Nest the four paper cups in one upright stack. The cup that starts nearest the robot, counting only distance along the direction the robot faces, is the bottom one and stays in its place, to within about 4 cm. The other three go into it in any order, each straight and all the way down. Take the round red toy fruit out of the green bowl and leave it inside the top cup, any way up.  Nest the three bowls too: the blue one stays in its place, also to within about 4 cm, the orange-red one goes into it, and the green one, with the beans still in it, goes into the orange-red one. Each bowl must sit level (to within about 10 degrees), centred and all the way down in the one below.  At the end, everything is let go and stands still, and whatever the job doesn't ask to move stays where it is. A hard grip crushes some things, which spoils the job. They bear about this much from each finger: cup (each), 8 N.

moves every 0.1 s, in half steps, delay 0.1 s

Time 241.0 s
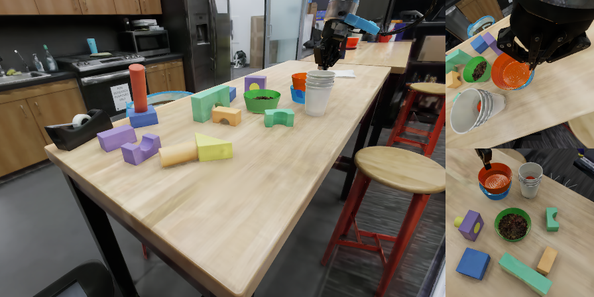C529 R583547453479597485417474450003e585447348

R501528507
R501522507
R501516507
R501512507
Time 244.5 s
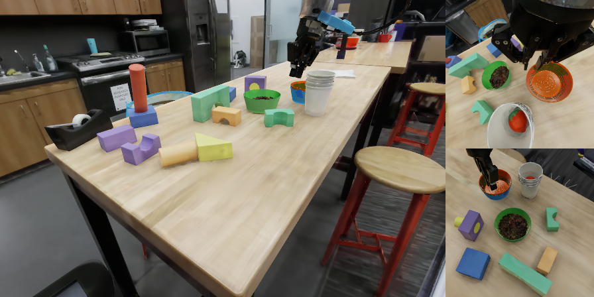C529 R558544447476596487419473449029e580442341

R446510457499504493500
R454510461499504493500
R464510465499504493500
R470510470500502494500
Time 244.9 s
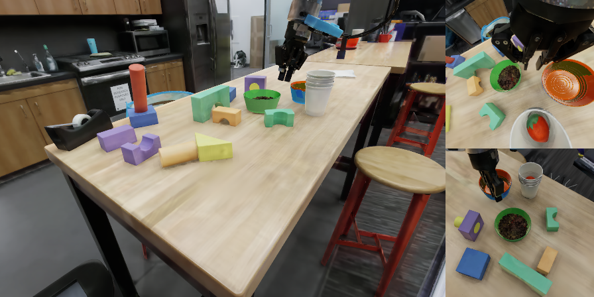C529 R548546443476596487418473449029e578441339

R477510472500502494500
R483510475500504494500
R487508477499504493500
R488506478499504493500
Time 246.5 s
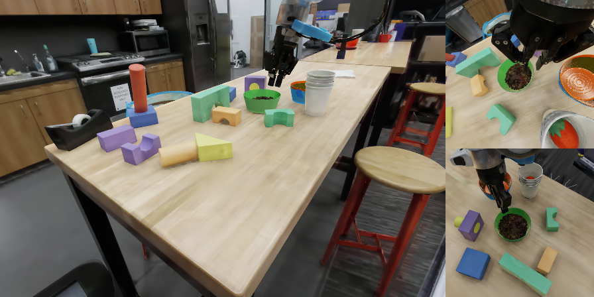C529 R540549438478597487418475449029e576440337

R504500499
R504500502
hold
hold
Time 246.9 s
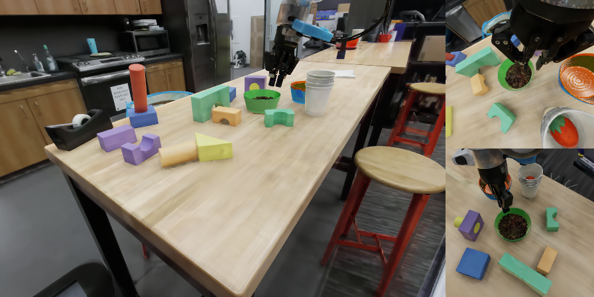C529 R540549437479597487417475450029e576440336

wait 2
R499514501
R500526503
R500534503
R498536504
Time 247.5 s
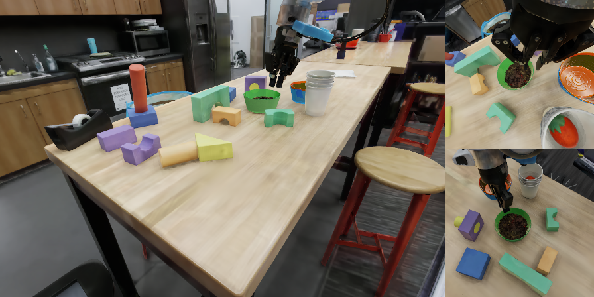C529 R541550437479597488417476450029e576440336

R495536507
R494534508
R491532508
R491530508
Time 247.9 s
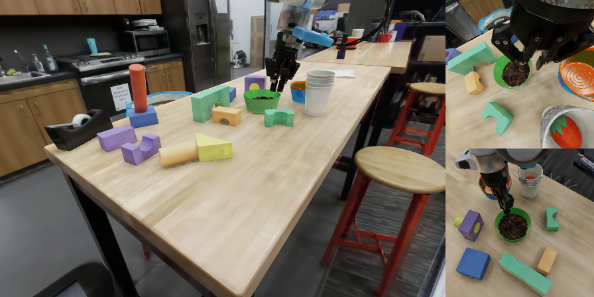C529 R541553437480597488416477450029e575441337

R491528508
R491522508
R490516507
R490512507500498506500
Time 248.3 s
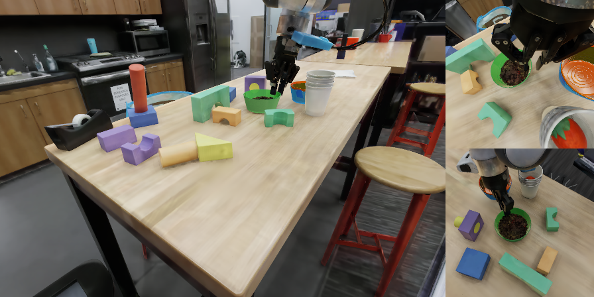C529 R542556437481597488416478450029e574441338

R488510508500498506500
R488510508500498506500
R488510508500498506500
R491510508
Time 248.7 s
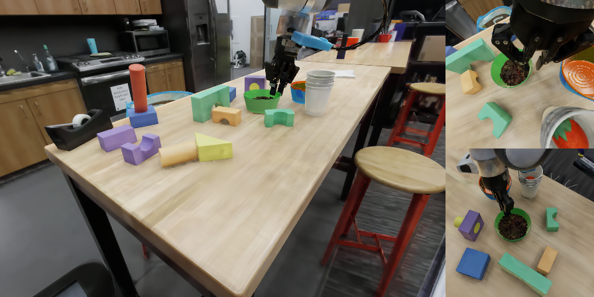C529 R541556437481597487416477450029e574442338

R495508507
R500504508
R500500508
R500496508
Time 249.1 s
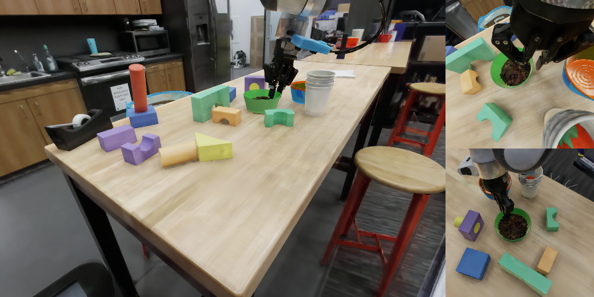C529 R540558437479597487417476450029e574442339

R498496504
hold
hold
R500500494
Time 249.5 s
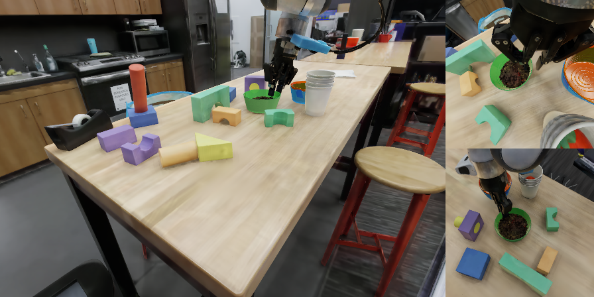C529 R540557438479597488417476449029e574443339

R502500496
R502500496
R502500496
hold
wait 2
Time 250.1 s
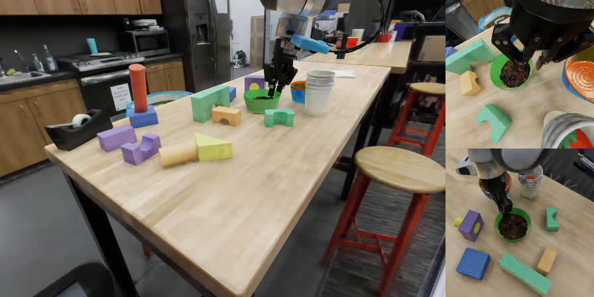C529 R540557438479597487417475449029e574443339

hold
R501498499500500500472
R500498500500500500472
R500498500500500500475
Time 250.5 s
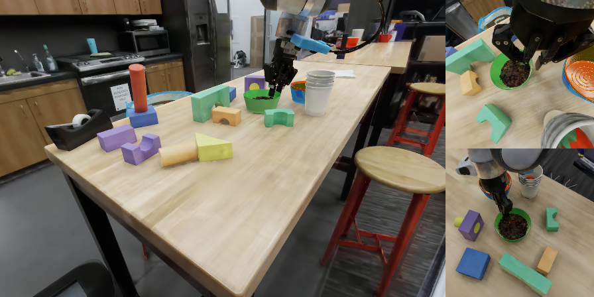C529 R540557438479597487417475450021e574443339

R500498500500500500485
R500498500500500500495
hold
hold
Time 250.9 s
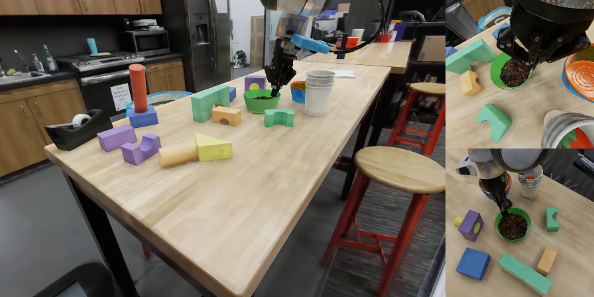C529 R540557438479597487417475450003e574443339

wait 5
R500474500
R501450501
R516418518
R531394534
R554404545
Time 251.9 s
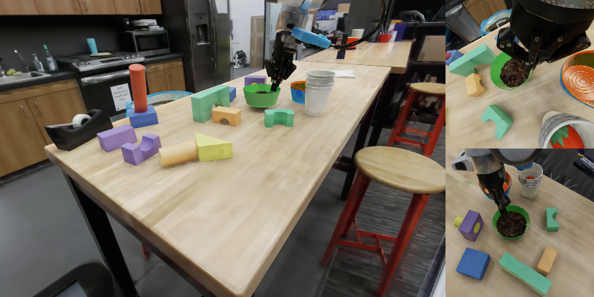C529 R540551440478597487418474449003e575442339

R570424550
R577452549
R581474543
R586486539
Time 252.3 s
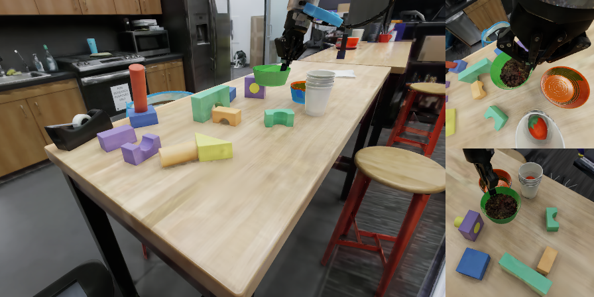C529 R550538446477596487417474451003e579441340

R586496536
R590502532499496496498
R591504526499496496498
R587506522
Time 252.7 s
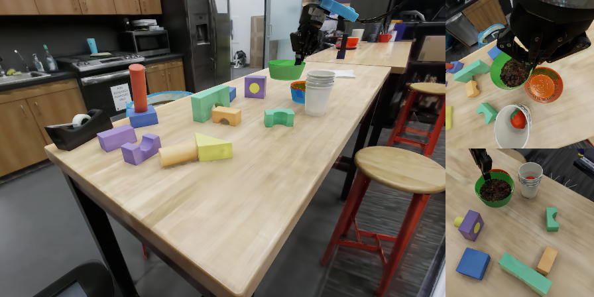C529 R563536451477596487417473451003e583442342

R566506516
R555506513
R543508509
R538508509
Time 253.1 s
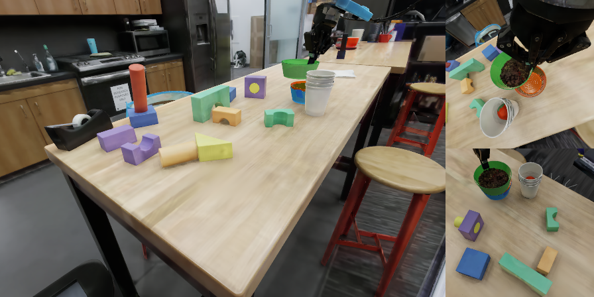C529 R574536453477596487417473451003e585443344

R536508508
R531508507
R528506507
R527506506
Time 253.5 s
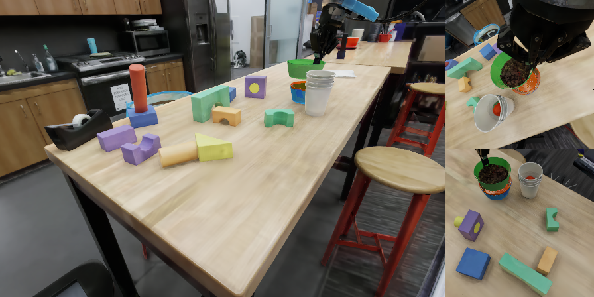C529 R578536453477596487417473451003e587443345

R525506507
R527508506
R521508505
R515506505
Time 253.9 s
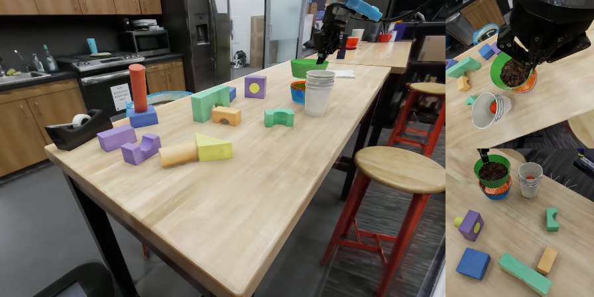C529 R581537453477596487417473451003e587444345

R510506505
R507506505
R507506505
R507506505
R507506505
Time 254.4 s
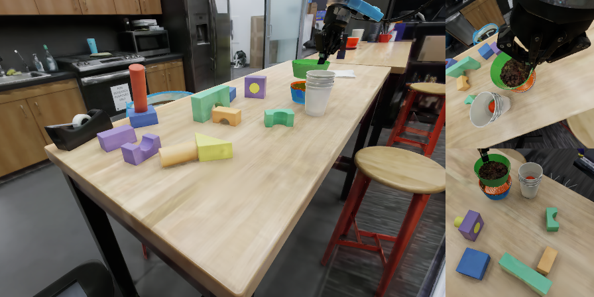C529 R582537453477596487417473451003e588444346

R505504503
R504502502
hold
hold
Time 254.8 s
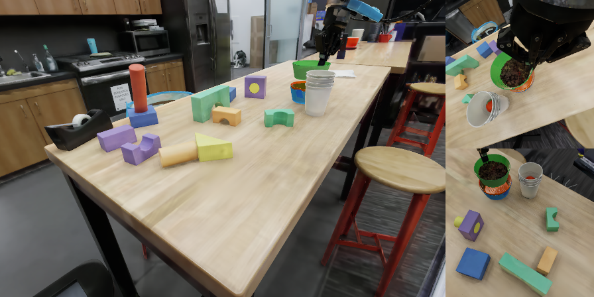C529 R583538454479597486417475450003e587445346

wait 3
R499520499
R499536499
R499548499
R499542501
R497540503
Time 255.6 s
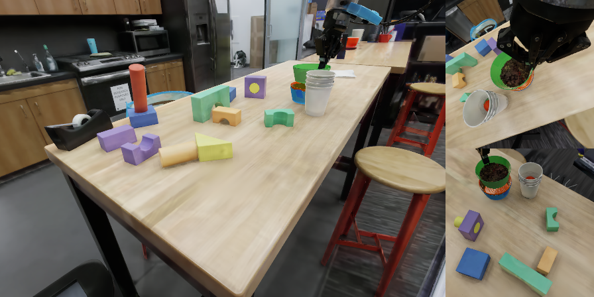C529 R583541454480597485417475450003e587446347

R494534503
R493530501505502503498
R491528502505502503498
R490526501504504504498
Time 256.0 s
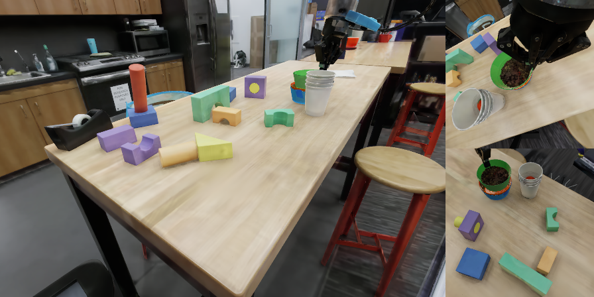C529 R584545454481597484417476449003e586447349

R490526501504504504498
R490526501504504504498
R489522502505504506498
R489518502505504506498
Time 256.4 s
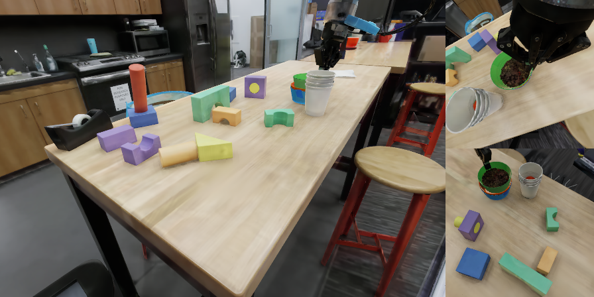C529 R584548454482597484417476449003e586448349

R489512502505502506498
R489508502505502506498
R489506502505502506498
R489506502505504506498
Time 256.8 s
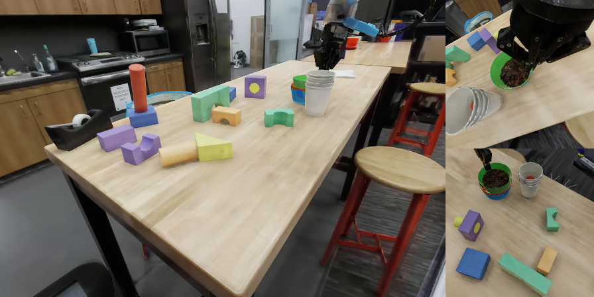C529 R584549454481597485417476449003e586448350

R492506500504504504498
R493502495
R496496496
R495496494
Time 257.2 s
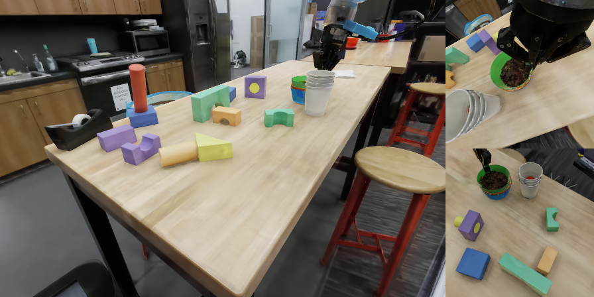C529 R583551455480597487417476450003e586448349

R495496494
R496496496
hold
hold
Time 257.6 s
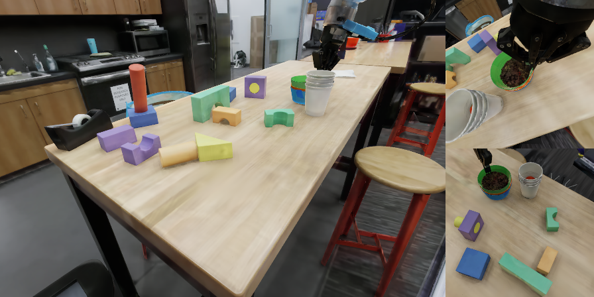C529 R582550454479597487417475450003e586447349

hold
hold
R501500501500500500520
R501500501500500500520
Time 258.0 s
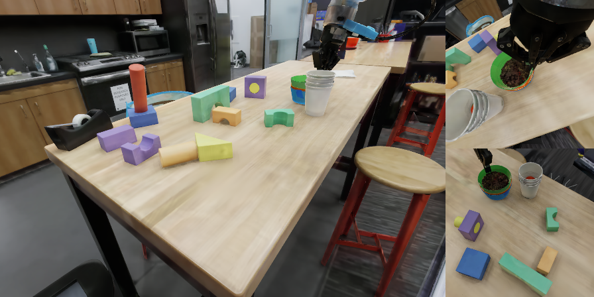C529 R582550454479597487417475450004e586447349

R501500501500500500518
R503500500500500500508
R503502500
hold
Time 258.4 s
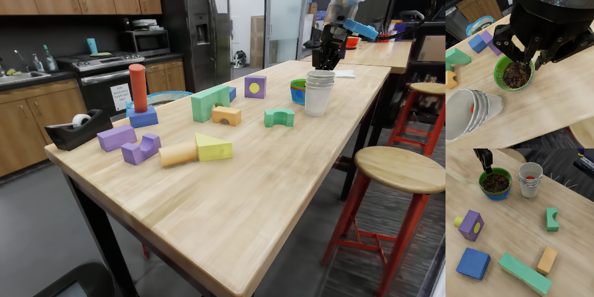C529 R582550454479597487417475450023e586447348

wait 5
R501476501
R501450501
R501406501500498500540
R500370500497498500540
R501352499497500497540
R506348497496502496540
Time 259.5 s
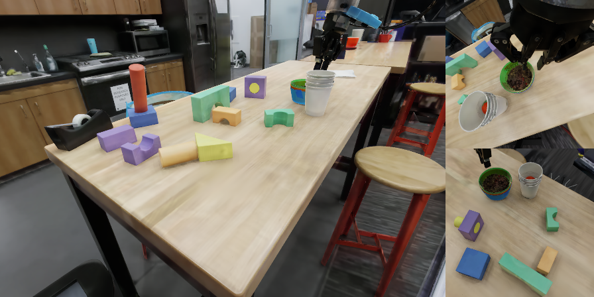C529 R582539454477596488418474449040e588444346

R507394496496502493540
R509442498496502493536
R509482498495502491526
R509502498493502493517
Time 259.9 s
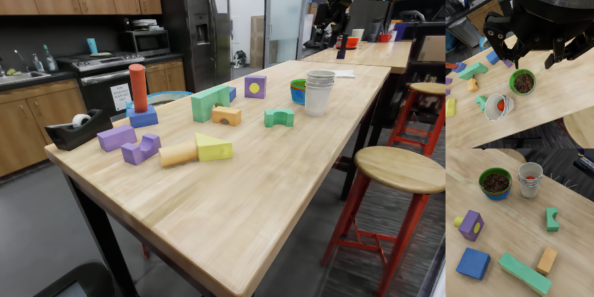C529 R582522454475596489419473448076e590441343

R509504498493504493508
R508504500495504491500
R507502502496502493500
R504502504
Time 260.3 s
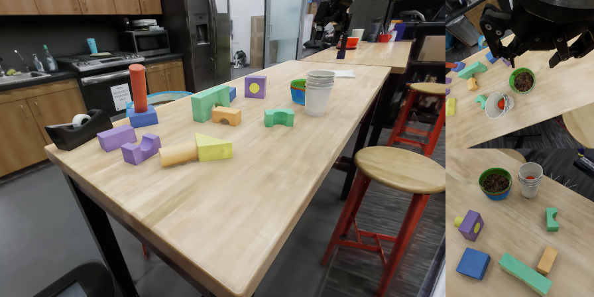C529 R582522453477597488418474449089e590441343

R500500506
R498500504
hold
hold
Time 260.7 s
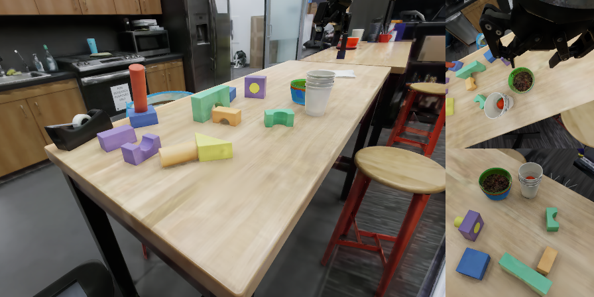C529 R583523454479597487417475450089e589442344

hold
hold
hold
hold
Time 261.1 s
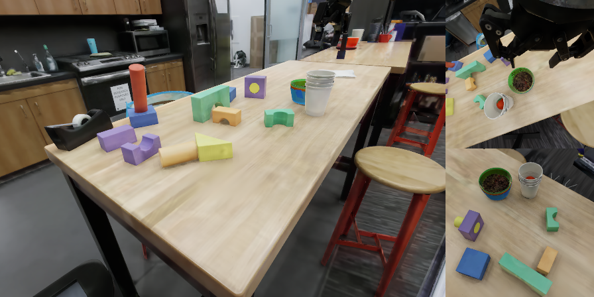C529 R583523454479597487417475450089e589442344

hold
hold
hold
hold
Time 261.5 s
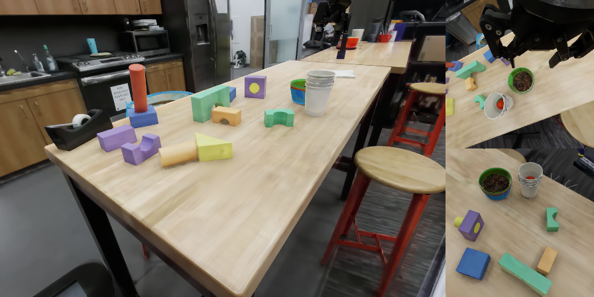C529 R583523454479597487417475450089e589442344

hold
hold
hold
hold
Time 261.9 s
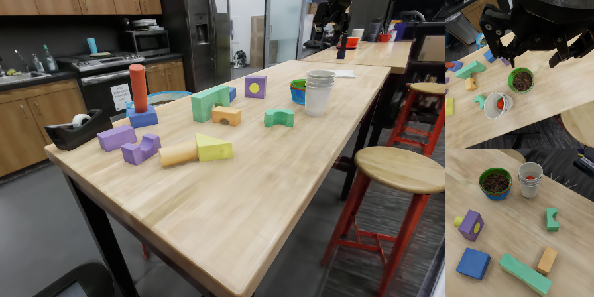C529 R583523454479597487417475450089e589442344

done
